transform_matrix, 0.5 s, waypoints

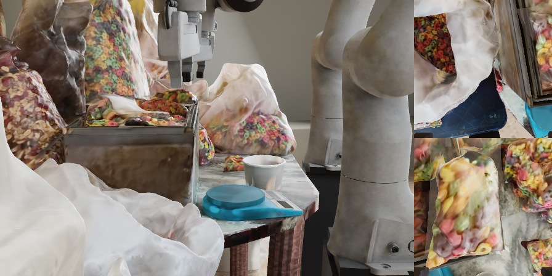R 369 -97 284, 4 1 -100, -16 -99 -1, 78. L 332 310 312, -2 -1 -100, -1 -100 1, 78. Camera 184 1150 386, 12 -97 -21, -99 -12 0
right matrix: 0.987 -0.156 0.038 0.369 -0.157 -0.988 0.007 -0.097 0.037 -0.013 -0.999 0.284; gripper: 0.078
left matrix: 1.000 -0.012 -0.019 0.332 -0.012 -1.000 -0.010 0.310 -0.019 0.011 -1.000 0.312; gripper: 0.078

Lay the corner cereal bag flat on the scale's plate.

right matrix: 0.982 -0.189 0.001 0.387 -0.189 -0.982 0.002 -0.080 0.000 -0.002 -1.000 0.286
